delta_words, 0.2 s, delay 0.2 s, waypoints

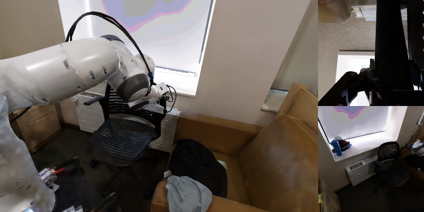R 64 480 987, 34 50 80, -92 1 38, 53. Camera 523, 4 48 87, 100 -8 0

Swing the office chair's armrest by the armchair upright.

R right 1 down 4 away 25 tipnear 14 tipleft 7 close 40
